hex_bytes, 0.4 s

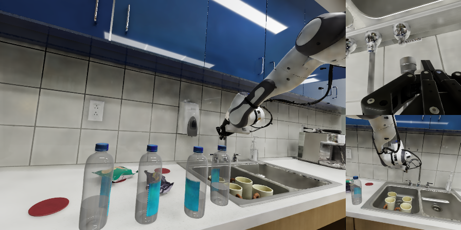R 333 66 951, -11 74 67, -99 -4 -12, 1. Camera 271, -1 -6 100, 100 -8 0

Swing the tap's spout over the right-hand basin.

7B8A0D88A81780C880FCD
